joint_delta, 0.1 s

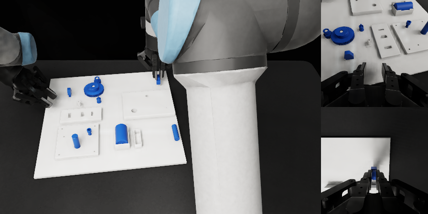R joints -174 -52 83 -121 -90 2, 683 -42 55, 1 1 -100, 7 -100 0, 8. L joints -174 -53 94 -115 -132 114, 597 287 41, -13 -69 -71, -98 19 0, 30. Camera -119 4 697, 71 -5 -70, -6 -100 1

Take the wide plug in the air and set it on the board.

R500503500501500500492 L500500500500500500501
